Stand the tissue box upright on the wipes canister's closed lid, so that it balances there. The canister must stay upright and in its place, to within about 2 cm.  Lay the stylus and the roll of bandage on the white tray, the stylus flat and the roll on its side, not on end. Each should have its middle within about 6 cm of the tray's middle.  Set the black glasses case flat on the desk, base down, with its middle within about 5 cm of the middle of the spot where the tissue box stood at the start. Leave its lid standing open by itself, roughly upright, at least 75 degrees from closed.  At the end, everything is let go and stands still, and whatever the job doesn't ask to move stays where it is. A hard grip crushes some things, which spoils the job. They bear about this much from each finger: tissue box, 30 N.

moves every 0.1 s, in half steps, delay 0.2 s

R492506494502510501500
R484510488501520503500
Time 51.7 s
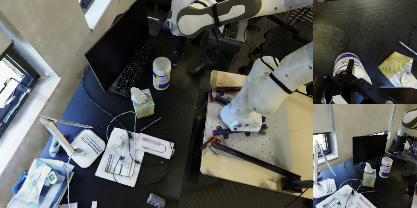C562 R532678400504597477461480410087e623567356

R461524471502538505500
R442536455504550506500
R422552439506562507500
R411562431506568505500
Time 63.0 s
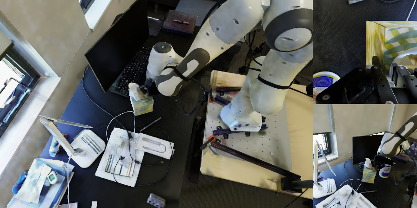C562 R494714376482598494407481469018e586571357

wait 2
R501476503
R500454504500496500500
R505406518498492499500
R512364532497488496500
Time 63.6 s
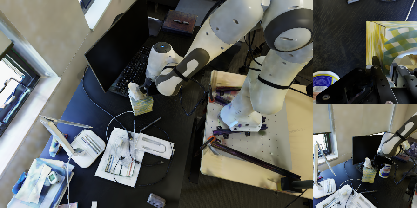C562 R493713376482598495407481468018e588570357

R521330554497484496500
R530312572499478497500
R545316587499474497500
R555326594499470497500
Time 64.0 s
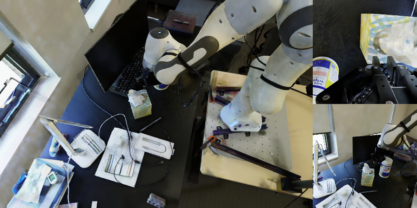C562 R491693382483598493409482462018e598568357

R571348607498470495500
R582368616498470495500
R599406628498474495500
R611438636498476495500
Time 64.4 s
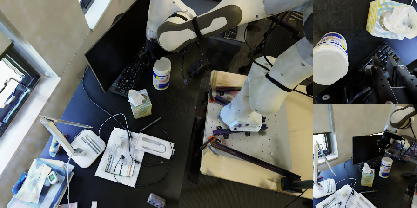C562 R499669399485599492415483451018e611566356

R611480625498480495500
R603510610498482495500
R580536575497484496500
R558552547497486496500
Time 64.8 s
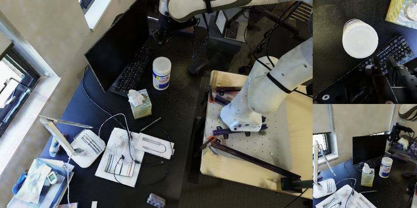C562 R514662421487599491419485444018e616566357

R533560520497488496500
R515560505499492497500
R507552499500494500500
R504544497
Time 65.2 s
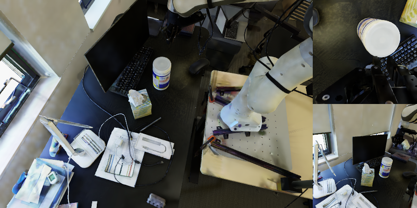C562 R521669427490599490421486441018e615567359

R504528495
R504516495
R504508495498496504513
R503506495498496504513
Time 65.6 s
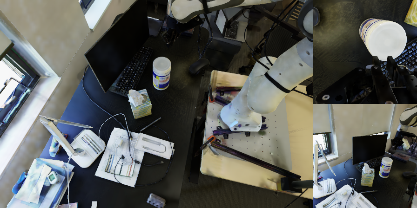C562 R521673428491599491421487440018e613567360

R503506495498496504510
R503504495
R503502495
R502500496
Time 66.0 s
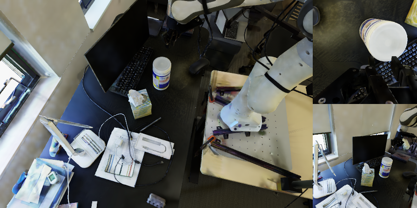C562 R521674427490599491422487439031e613567360

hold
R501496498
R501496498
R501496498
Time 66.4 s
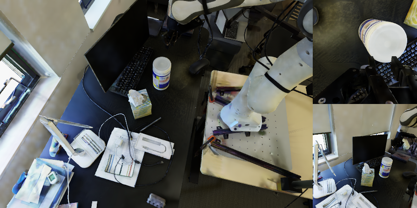C562 R521675427489599490422485439031e613567360

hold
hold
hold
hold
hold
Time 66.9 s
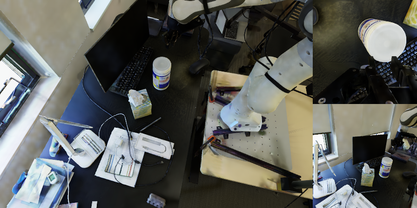C562 R521674427489599490422485439031e613567360

hold
R493508486500504500500
R487514472500508500500
R469530439499516502500
R454542410499520502500
R438558378499524502500
R430568357499528502500
